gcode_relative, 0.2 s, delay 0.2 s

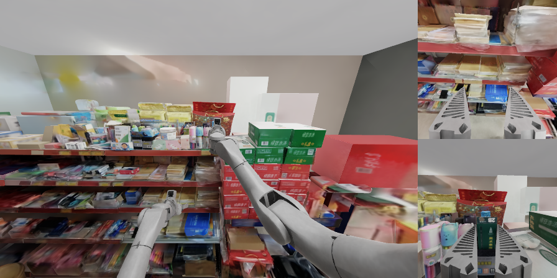R 726 -36 170, 100 -6 0, -6 -100 -1, 54. L 535 229 -324, 77 0 -64, 2 -100 3, 118. Base. Camera -119 23 335, 96 0 -28, 0 -100 0

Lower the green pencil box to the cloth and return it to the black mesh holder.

T1 G91 G1 X0.1 Y1.2 Z-6.0 A-0.2 B-0.1 C0.0 S46.6
